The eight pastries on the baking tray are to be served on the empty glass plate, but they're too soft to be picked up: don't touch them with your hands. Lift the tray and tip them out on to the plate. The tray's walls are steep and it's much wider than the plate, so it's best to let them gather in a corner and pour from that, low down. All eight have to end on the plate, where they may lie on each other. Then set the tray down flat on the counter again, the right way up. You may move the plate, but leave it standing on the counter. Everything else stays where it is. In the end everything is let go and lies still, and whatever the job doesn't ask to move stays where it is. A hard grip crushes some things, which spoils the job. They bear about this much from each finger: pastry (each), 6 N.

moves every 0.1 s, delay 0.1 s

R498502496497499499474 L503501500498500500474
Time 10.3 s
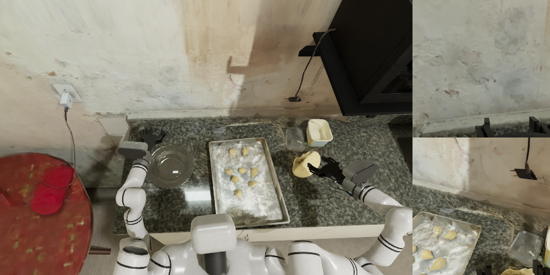C561 R603720346465556575590499544062e618711250 L442723385509528595600500491062e436741272

R497504492494498498474 L505502500497500499474
R494508486489496495483 L510503500495501499483e485493509
R492510482486495494500 L513505500493500499500e481490513
R491510479485495493500 L513504499493500500500
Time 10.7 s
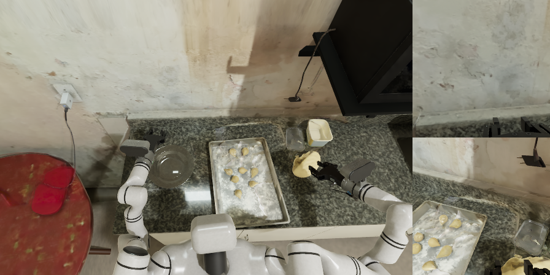C561 R601724340465568564588501547037e621705251 L446726385510536593599496491037e434739276

R491510479484495493500 L514503499493501499500
R490510479483495492500 L518505499492501499500e488485521
R491509480484495493500 L518506500491501499500e486483522
R491510481484495493500 L515506500492501500500
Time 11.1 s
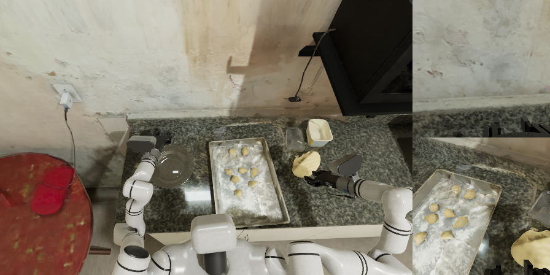C561 R596729331468584543585506552037e624694256 L453729384512547588599493491036e431734284

R492510481484496493500 L516506500492500499500
R491509482484496493500 L519508498491500498500e498483522
R491509482483496494500 L520507498491500499500e496481522
R491508483484496494500 L518506499491500500500
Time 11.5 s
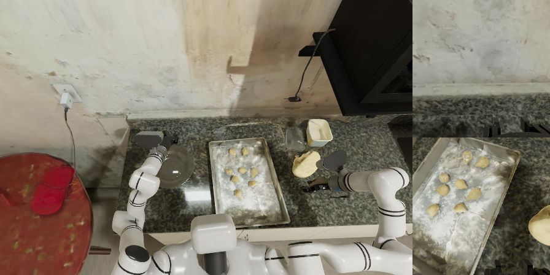C561 R593734323473595518583514553037e625685265 L460732383512557581599489492036e431728292

R491508484484497494500e495473522 L520507499491500499500
R490509485484498494500e493474524 L523508497491501498500
R492508487484499493500 L524509496491501498500e507484517
R491508488484499494500 L525510496490500498500e508483517
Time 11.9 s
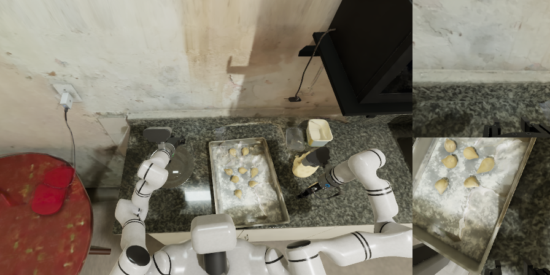C561 R589739316481598493584520551037e622677275 L469736381514567573599486494036e435722300

R489508489484499495500 L522509497490499499500
R489510490484500495500e483495532 L524509496490499499500
R489511490484501495500e481495531 L528511494490500498500
R489509493484503495500 L530512493490500498500
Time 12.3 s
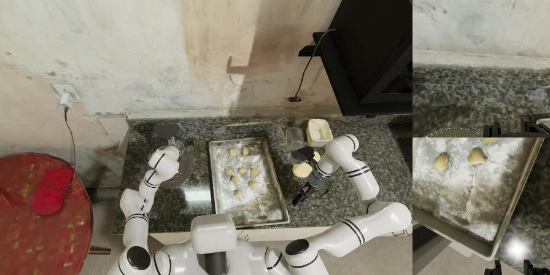C561 R586743311487595471586526545037e617676287 L476739380513576564599484498036e439717305

R488509494484503495500 L530513492490499498500e515485512
R489511496484504495500 L532513491490499499500e516483512
R490511497485505496500e474504528 L529511493490499499500
R493507499490503497500e482496517 L519506496494499499500
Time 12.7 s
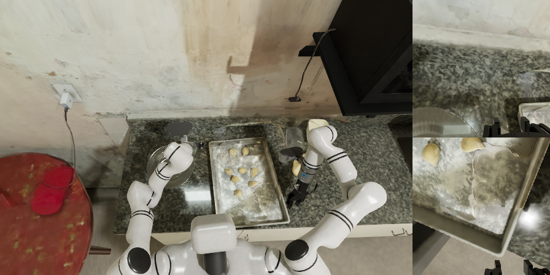C561 R583748307490585447591529531037e608680300 L489746376514585551598482503036e447711309

R493503503494503498500 L517506495495500500500
R494504503493504498500 L517507495495499500500
R495505502493504498500 L518507495495499499500
R496504501495504498500e485499511 L515506496496499499500e505492504
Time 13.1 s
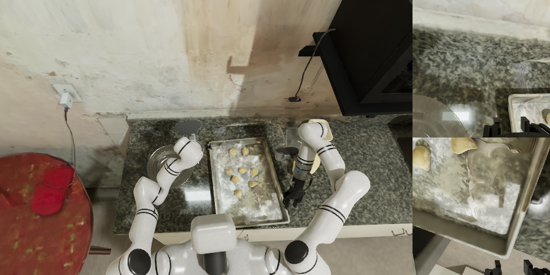C561 R581750308489580440593529523037e602680307 L495748374513588545598482506036e452708311

R498503500496502498500e489495507 L510504497e500492504
R497501503498502499500 L506501499499500500500
R496501503498502499500 L505501500499500500500
R498502502497502499500 L507502499498500500500
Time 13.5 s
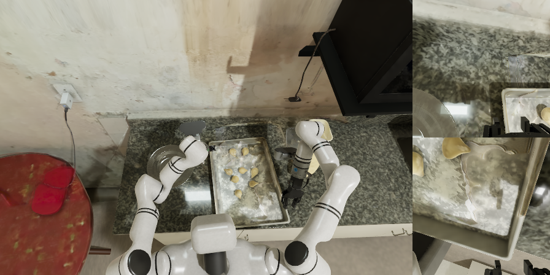C561 R580751309489577437594528518037e598680310 L498750372513590542598482507036e454706311

R499502501497502499500 L507503498
R498502501498502499500e491497505 L508503498498499500500
R498501501498502499500e490496505 L507503497
R497500503 L505501499e499494502
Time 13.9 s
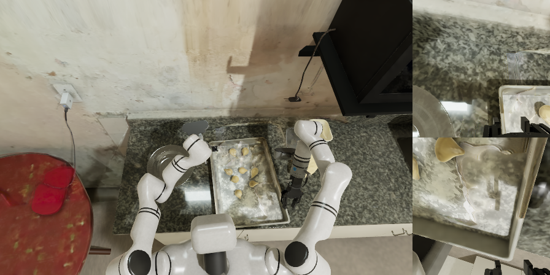C561 R580752309488575435595527514037e595681312 L501751371513591540598483509036e455705312

R498500502 L502501500e496495502
L500499502
hold
hold
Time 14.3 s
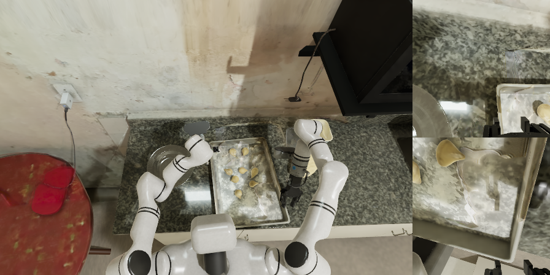C561 R579752310488575435595527513037e594681312 L501751371513591540598483509036e455704312

hold
R500509495 L500510501
R500519491 L501520501
R501514493 L500517499
R501512495 L501515500
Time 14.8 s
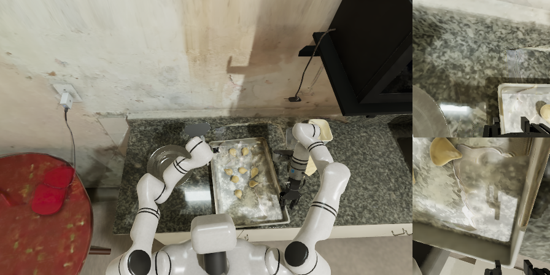C561 R579756307488574434595527514037e596682311 L502756372513591540598483509036e455707311

R499514495 L501516502
R499514494500499500500 L500517501e496502499
R500512495e501500500 L500514501499500500500e495500500
R501508497e499498500 L499507502
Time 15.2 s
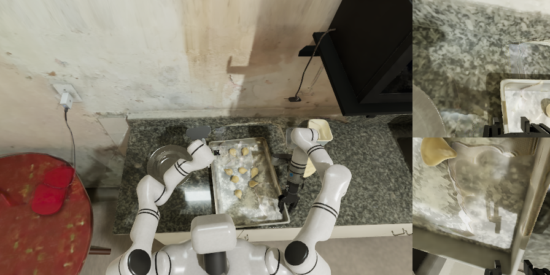C561 R579762305489574434595527515037e597684310 L503761372513591540598483508036e454708310

R499505499 L499506502
R499505499 L500507501
R500506498 L499509500
R500507497 L499509500
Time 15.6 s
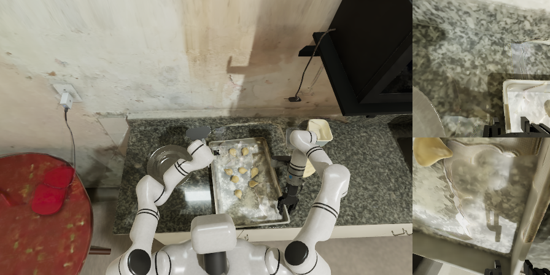C561 R579764305489575435595528515037e597684310 L503764373513591540598482509036e453709310

R500507497 L500508501e496498501
R501506497 L500507501e495496502
R501503499500500500464 L499503502500500500464
R501502499499500500464 L499500501500499500464
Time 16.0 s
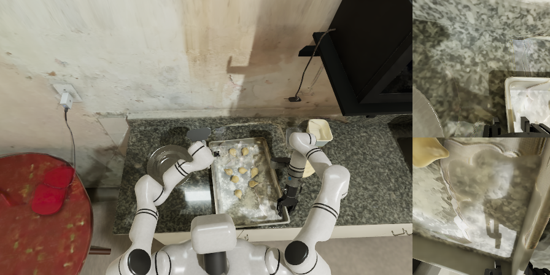C561 R579766304488575435595528515024e597685310 L503766373513591540598483508024e452708310

R501501500500501500477 L499500500499500500477
R500500500500501500493 L500500500499500500493
R499500500500500500493 L500500500500500500493
R499500500500500500493 L500500500500500500493
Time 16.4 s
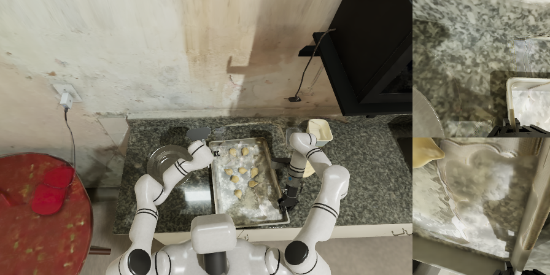C561 R579766304488575434595528514008e597685310 L502766373512591539598483509008e452708311

hold
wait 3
R499495501502500499493 L500493501502500499493
R499490502503500499493 L500485502504500498493
R498478506507500498493 L498469505508500497493
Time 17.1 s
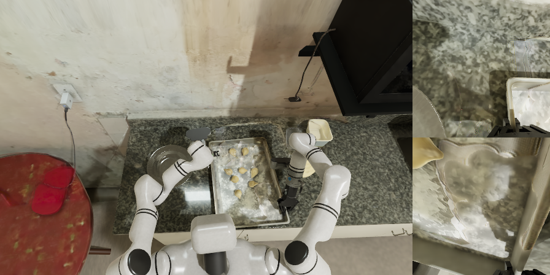C561 R579764304490576436595526515008e599682309 L502764373513590541598482508008e450708311

R496470509510500497493 L496457508511500496493
R490466515513499497493 L490451513513500495493
R485467518514499497493 L485451516513500495493
R482473520512499497493 L481458516512499495493
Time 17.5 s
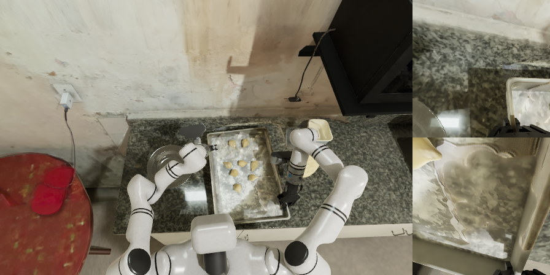C561 R576752309495585448597517518008e601671306 L499746378519582554597475505008e444707311

R482478519510499497493 L480466515510499496493
R483483515508499498493 L482473513508500497493
R483484516508499499493 L482474513508500497493
R481484517508499498493 L480474513509500497493
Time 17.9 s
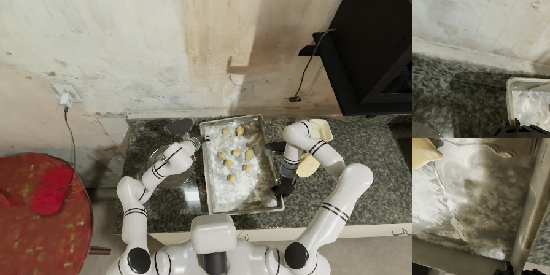C561 R569745316499591459597510520008e598664306 L491735383522574563595469503008e437706310

R482485516507499498493 L480476513508499497493
R484487514506499498493 L482479511507499497493
R486490511505499498493 L486482509506500498493
R487491510505499499493 L487484508505500498493
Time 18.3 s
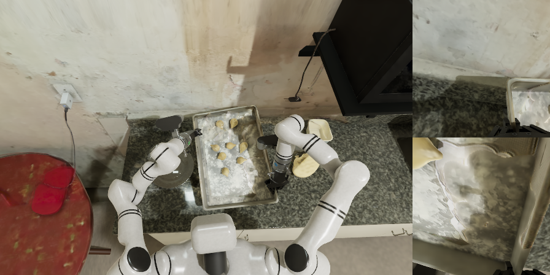C561 R563740321503594466598505521008e594660308 L484728387524568570594466501008e431706309

R489492509504499499493 L489486507505500498493
R491493509504499499493 L490487507505500498493
R491494508503499499493 L490487506504500498493
R491494508503499499493 L491487506504500499493
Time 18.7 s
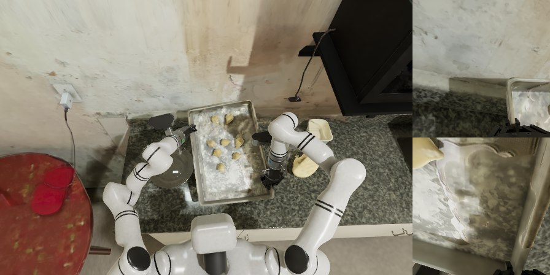C561 R559738324504596471598502522008e591659309 L480724389525564572593464499008e427707307

R492494507503500499493 L491488505504500499493
R492494507503500499493 L492488505504500499493
R493494507 L492489505504500499493
R493495507503499499493 L492489505504500499493
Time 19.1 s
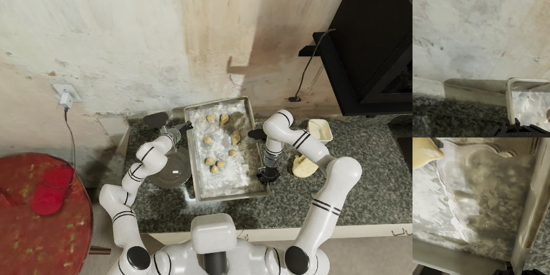C561 R556736327506596474597500523008e588657310 L477721391526561575593463498008e424707306

R493495506503499499493 L493490504503500498493
R493495506 L493490504503500498493
R493496506503500499493 L493490504503500499493
R493496507503500499493 L493489504504500499493
